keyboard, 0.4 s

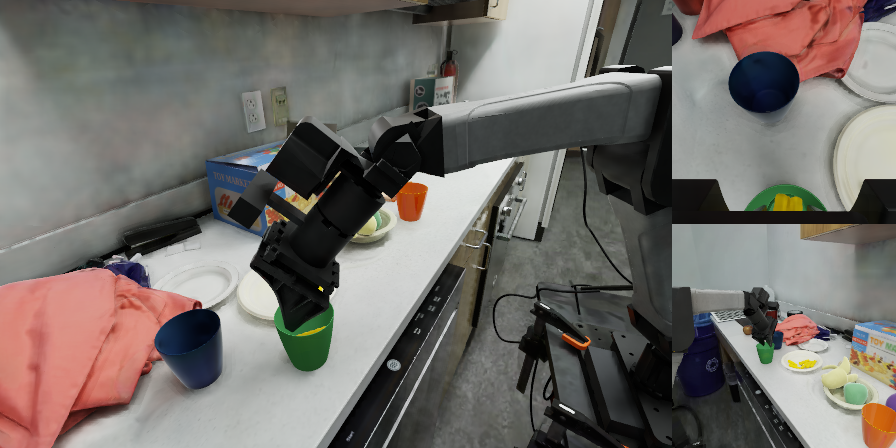R -67 298 331, -65 76 1, 2 1 100, 35. Camera 374, -2 45 89, 100 5 0

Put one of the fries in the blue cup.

> d2 r14 s1 x1
